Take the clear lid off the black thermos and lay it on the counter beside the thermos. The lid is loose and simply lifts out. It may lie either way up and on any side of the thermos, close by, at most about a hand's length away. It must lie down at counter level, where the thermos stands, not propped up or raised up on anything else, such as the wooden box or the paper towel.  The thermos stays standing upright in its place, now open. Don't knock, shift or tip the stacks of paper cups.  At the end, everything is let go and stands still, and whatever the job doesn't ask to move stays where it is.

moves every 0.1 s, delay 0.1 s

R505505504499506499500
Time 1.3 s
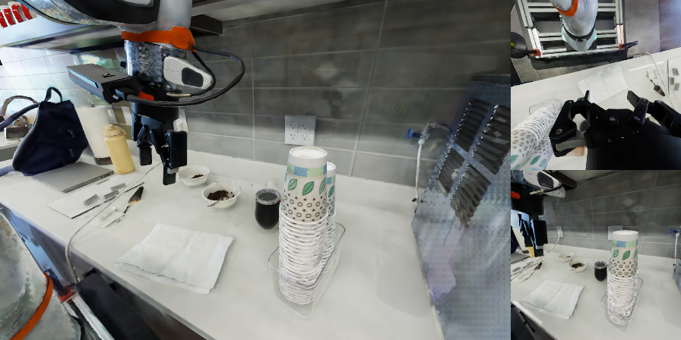C525 R449544335477597497424484564087e400465238

R510511508499512498500
R519519514498519497500
R525525519498523496500
R530529523497524496500
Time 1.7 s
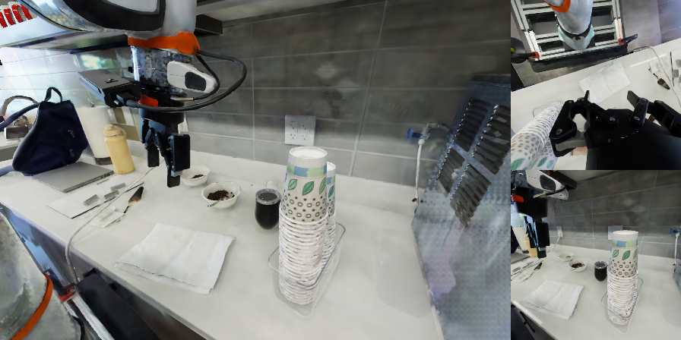C525 R452546337478598498432486571087e400463240

R531531526497524496500
R526526523498520497500
R527525524498519498500
R529523526498520498500
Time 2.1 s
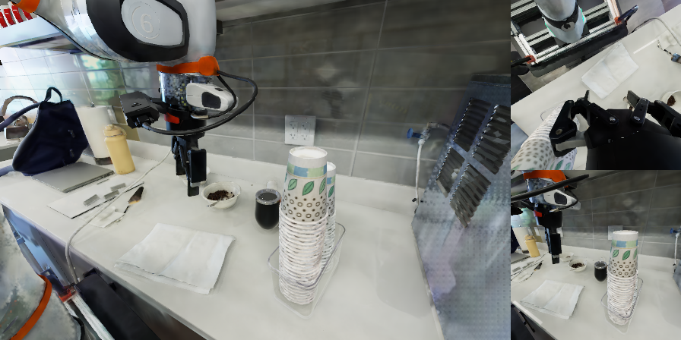C525 R461554343482598500448490585087e402458250

R526518524498518498500
R529517527498519498500
R532517530498520497500
R529514528498518498500
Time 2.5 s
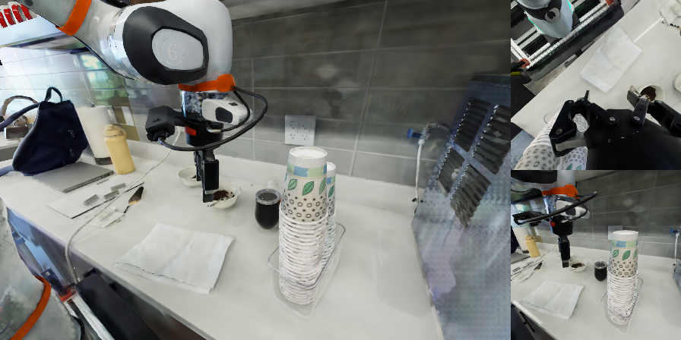C525 R469561348485599502463493593087e407453259

R531515529498519498500
R534516531498520498500
R530513529499518498500
R532514530498518498500
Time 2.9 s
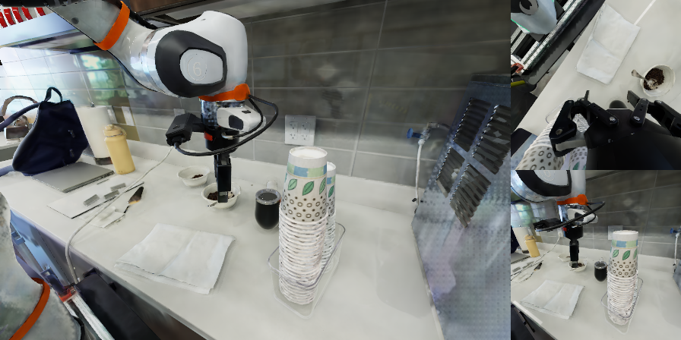C525 R477566355488599502481495598087e414450270

R535515532498520497500
R531512528498517497500
R535513529498518497500
R538513530497519496500
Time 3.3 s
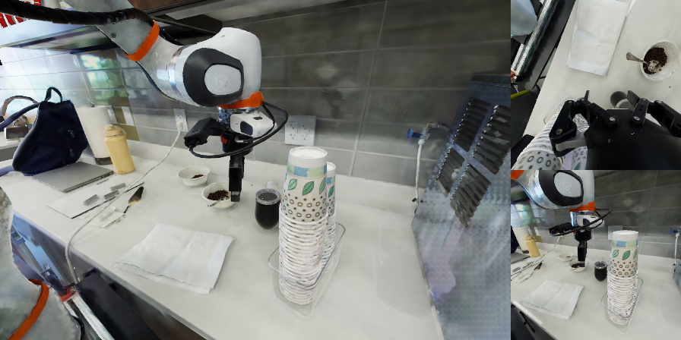C525 R485570362490599503498496600087e421449280

R535511526497517496500
R536511527497517497500
R535510527498516497500
R534509526498516496500
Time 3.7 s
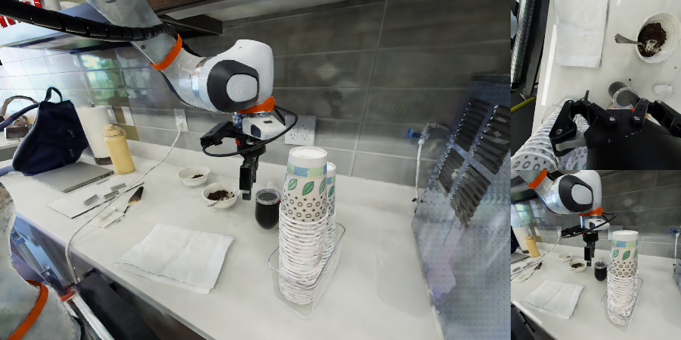C525 R493573368493600503516498599087e429450288

R527507521498512497500
R523506518498512497500
R521504516498512497500
R520503515498512496500
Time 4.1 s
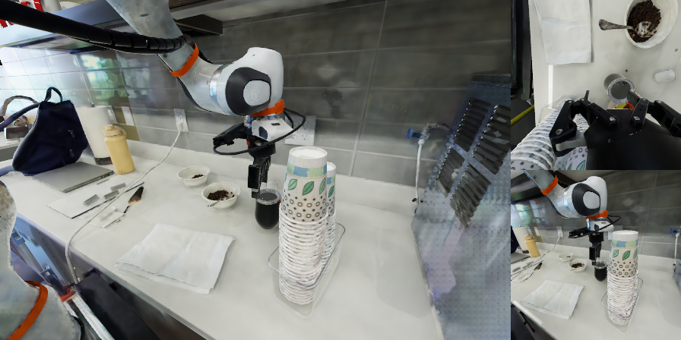C525 R500576373495600502528500596087e435451294

R518502513499511497500
R516502512499509497500
R512501509499506497500
R512500508499506497500
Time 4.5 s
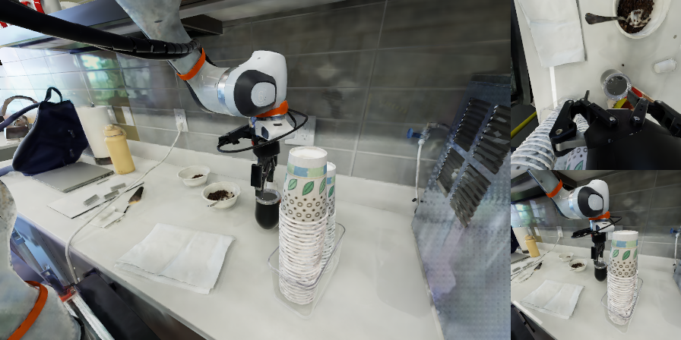C525 R504577376497600501538500593087e438452297

R512500509499507497500
R513500509499507497500
R512500509499506497500
R510500507499504498500
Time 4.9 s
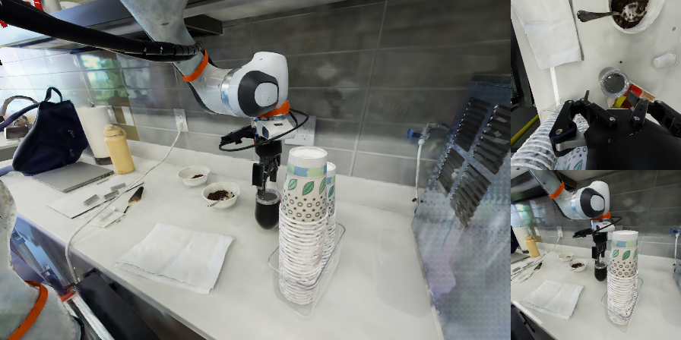C525 R505577377498600500543501590087e440453298

R508500506500503498500
R506499505
R506499504
R506498503
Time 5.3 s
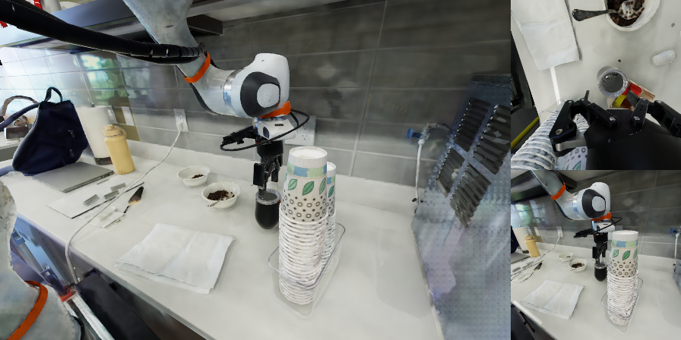C525 R506578378498600500545501589087e441453299

R506498503
R505499503
R503499502
hold
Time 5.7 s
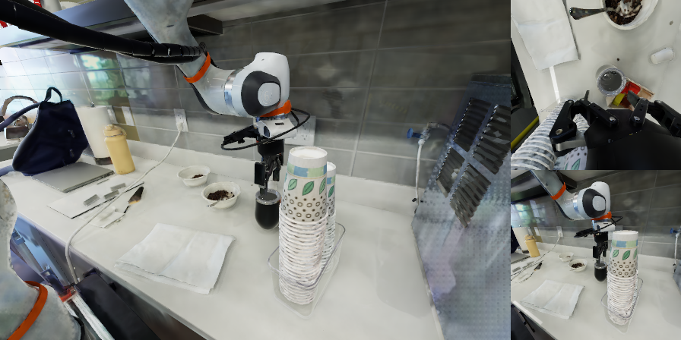C525 R507577379500600500546500589087e441453299

hold
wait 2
R497506506
R495510511
R495511512
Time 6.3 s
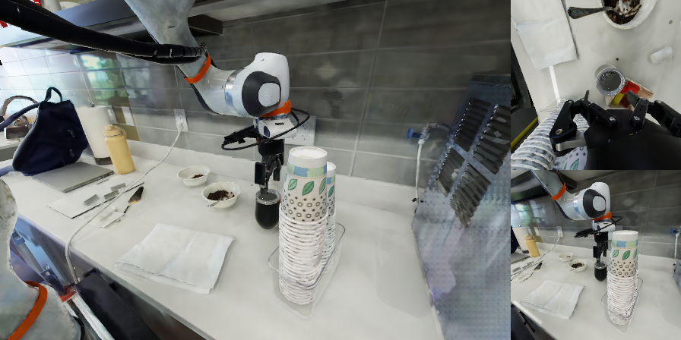C525 R508578379500600500546500589087e441453299

R495513511
R497513509
R497512507
R497511506
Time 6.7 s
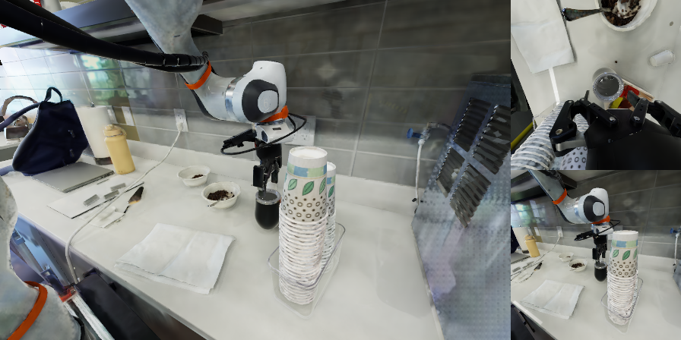C525 R506582382500600500546500589087e443454302

R498507505
R498507504
R498507503
R498507502
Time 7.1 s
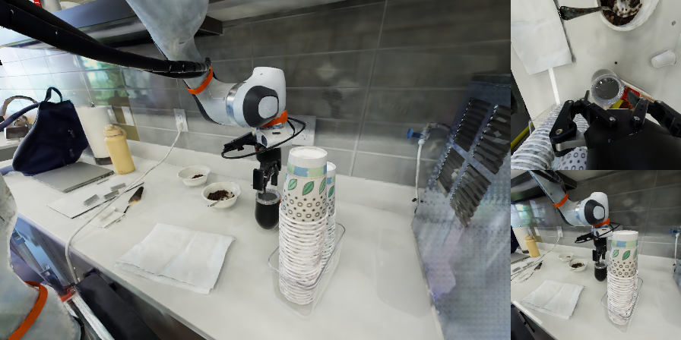C525 R506584383500600500546500589087e445455303

R498506502
R498505501
R498503501
R498501501
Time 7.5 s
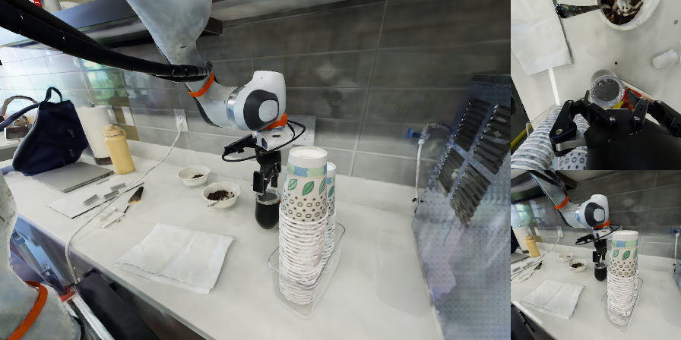C525 R506586383500600500546500589087e446456304

R498500501
R498500501
hold
hold
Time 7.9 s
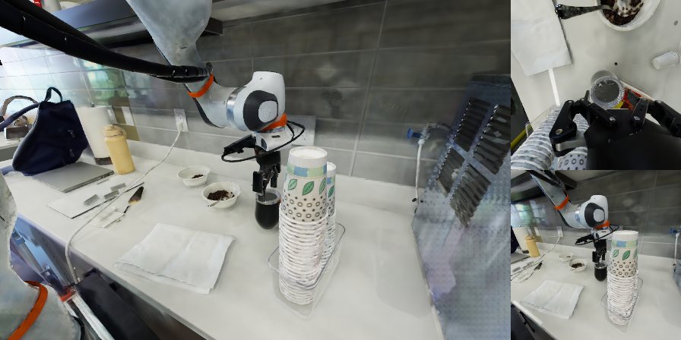C525 R506586384500600500546500589087e446456304

hold
R501500498
hold
hold
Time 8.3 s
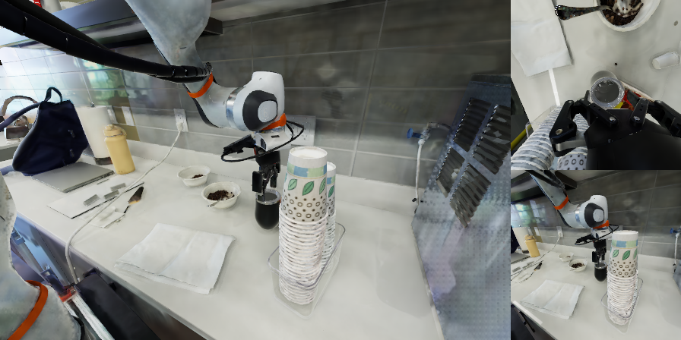C525 R506586384500600500546500589087e446456305

hold
hold
hold
R500500499500500500481
R500500499500500500481
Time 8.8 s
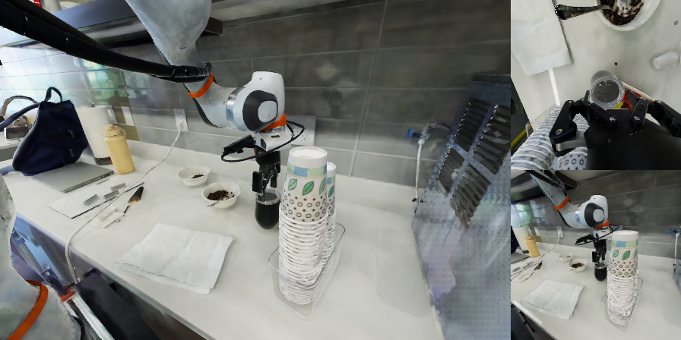C525 R506586384500600500546500589086e446456305

R500500499500500500484
R499500499500500500491
R499500499500500500491
R499500499500500500491
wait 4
R499497499
R499495499
R499490499
R499486499
R499486499
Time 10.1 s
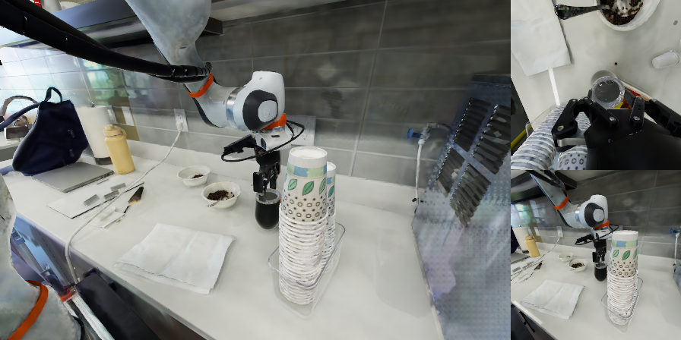C525 R506586384500600501546499589077e445456304

R499489499
R498492498
R497494497
R497495497
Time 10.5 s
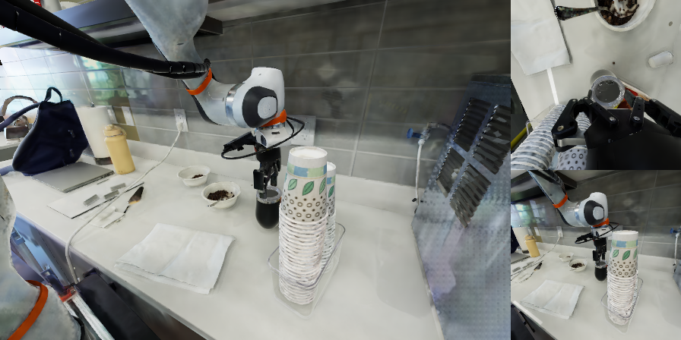C525 R507584385501600501546498589077e445455304

R497495497
R497495497
R498496499
R499497500
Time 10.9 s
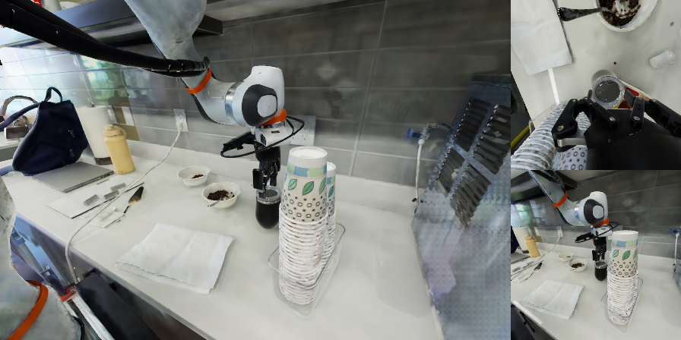C525 R506583384501600500546499589077e444455303

hold
hold
R500501502
R500501502
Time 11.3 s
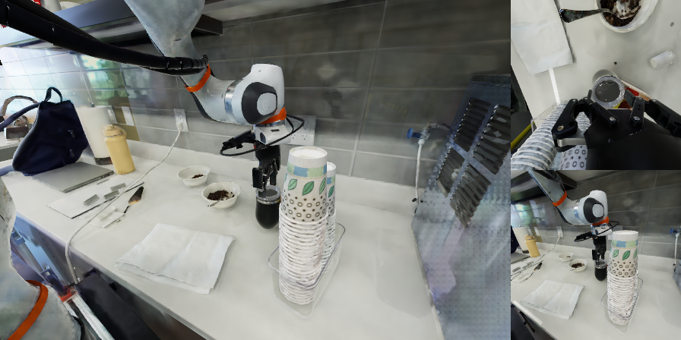C525 R506582383500600500546500589077e444455303

R500501502
R500501502
R500501502
R500501502
R500501502
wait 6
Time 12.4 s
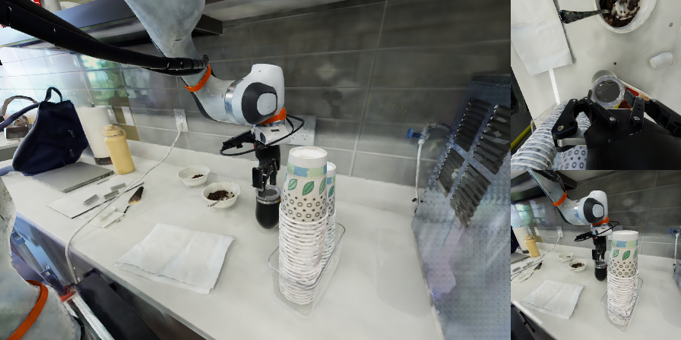C525 R506583384500600500546500589077e444455303

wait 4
R494496501
R488492503
R474489508
R463486511
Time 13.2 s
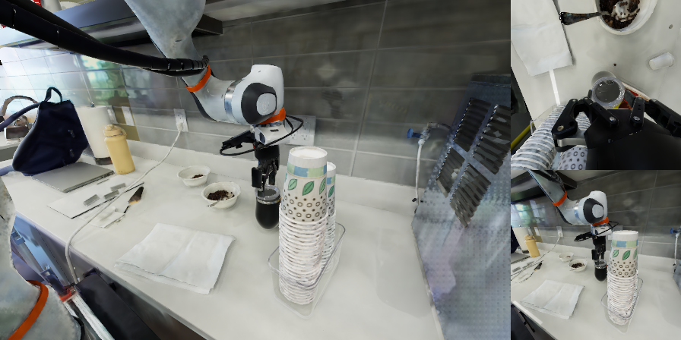C525 R504583385499600500545500589077e444455303

R468487508
R464493507
R462500504
R461504503
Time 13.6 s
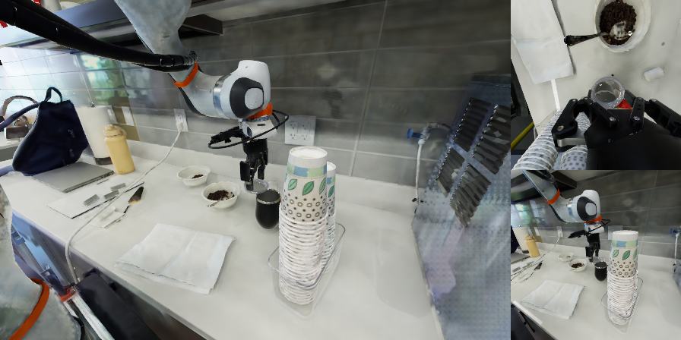C525 R495580390499600500544500590077e441454303

R462515502
R465524502500503498490
R472528502501503498490
R483537501502502497490
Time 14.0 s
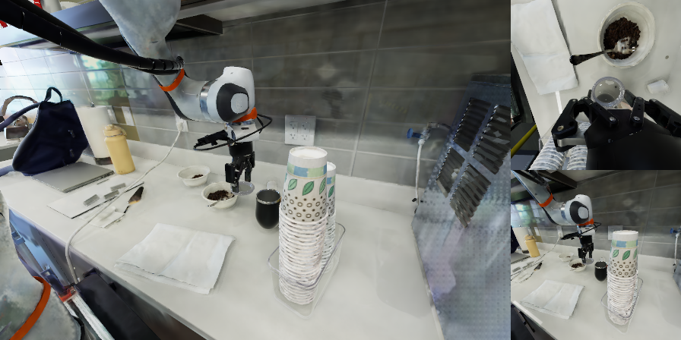C525 R484584392497600498544502590077e439454305

R492544500502502497490
R498545499502502497490
R501544498501502497490
R502539499501502497490
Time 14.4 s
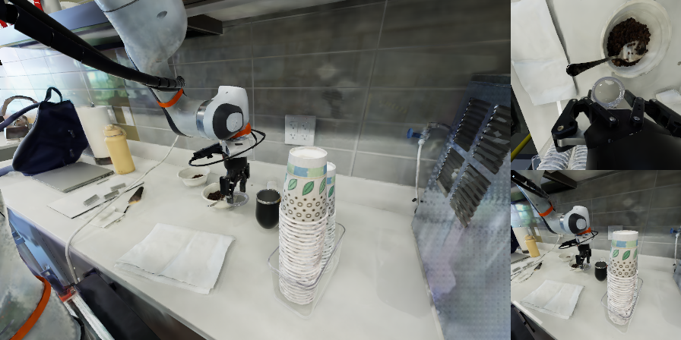C525 R480595393497600499544502590077e442457309

R503533499501502496490
R504525500501502496490
R504520500502501496490
R503516501502501496490
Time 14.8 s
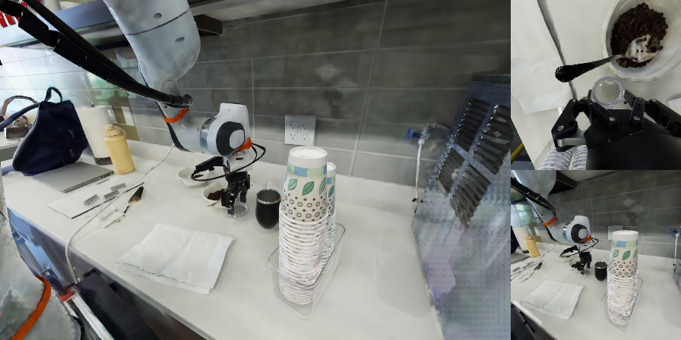C525 R480605392497600498545503589077e446460315

R503514501502501496490
R503512501502501496490
R503511501502501497490
R503511501502501497490
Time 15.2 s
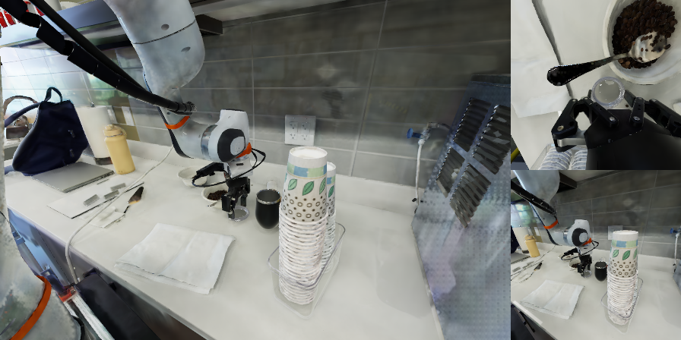C525 R480609392497600499545503589077e448462317

R503511501501501497490
R503509501501501496490
R503506502502501496490
R503503503502501496490
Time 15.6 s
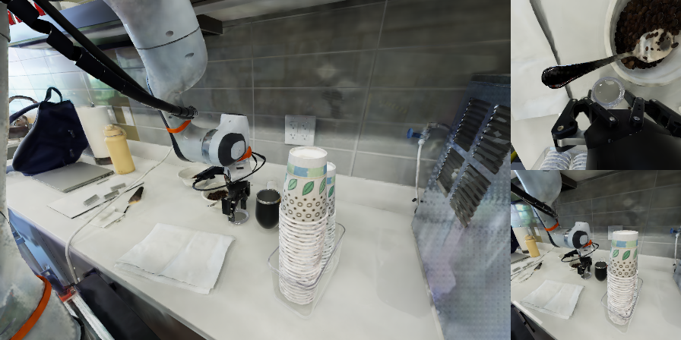C525 R480612392497600498545503590077e449463318

R503501502502502497490
R503501502502502497490
R504501502502501497490
R503501500501501497490
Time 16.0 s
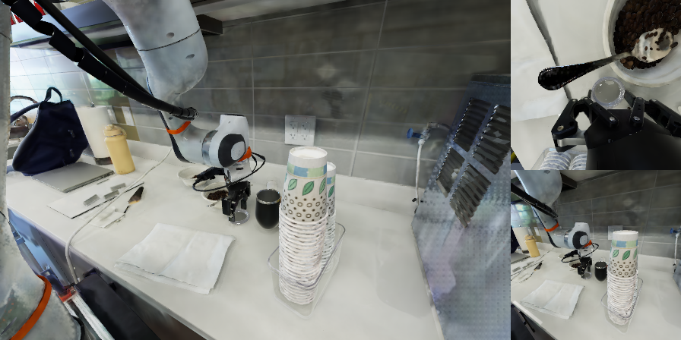C525 R480612393498600499545502589077e449463319

R501501499
R499501498
R498500498
R498500497
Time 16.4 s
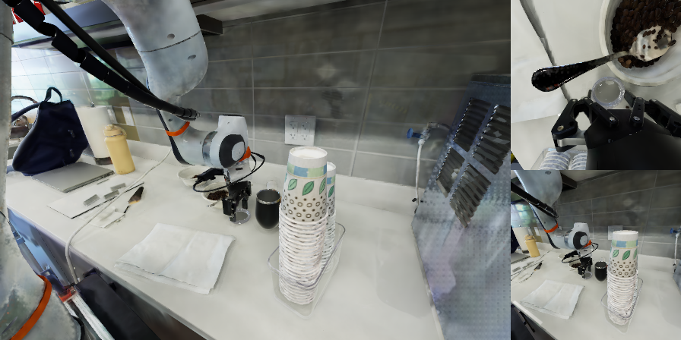C525 R481612393500600500546500589077e449464319

R499500497
R499500497
R499500497
R499500497
R499500497
R499500497
R499500497
R499500498
hold
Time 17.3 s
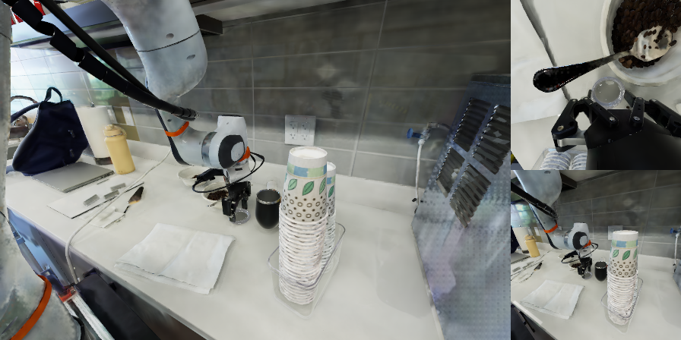C525 R481612393500600500546500589077e449463319

hold
hold
hold
R500500500500500500514
R500500500500500500510
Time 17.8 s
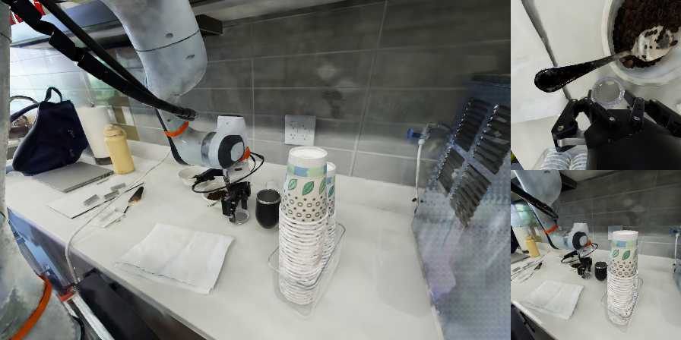C525 R480612393500600500546500589077e449463319

R500500500500500500510
R501499502
R502497504
R503497504
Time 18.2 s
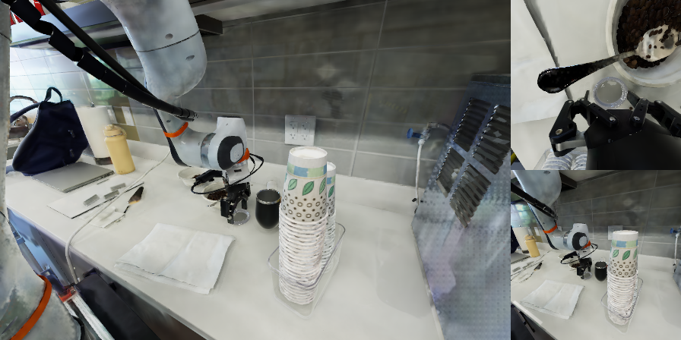C525 R480613391500600499546501589087e449463319

R502497504
R502497504
R502498504
R502498504
R501500503
R500494501
